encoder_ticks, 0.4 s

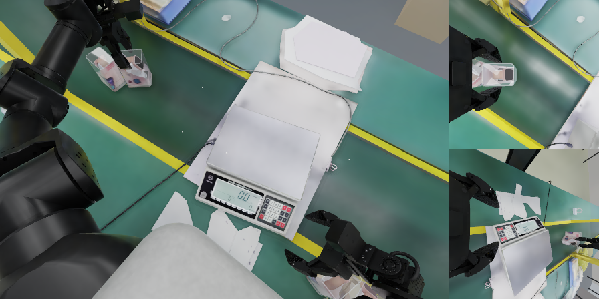R joints -22 -34 36 -122 15 38 87, 325 -28 163, -18 60 -78, 96 28 0, 92. L joints -1 58 26 -56 -27 16 -85, 278 735 105, 14 -10 -99, -55 -84 1, 67. Camera 154 34 884, 22 29 -93, 80 -61 0
1799,1658,2455,659,2213,2477,3037,92,2042,2710,2348,1412,1735,2227,1076,67

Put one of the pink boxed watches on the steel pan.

1799,1658,2455,659,2213,2477,3037,92,2063,2720,2378,1376,1737,2246,1051,53
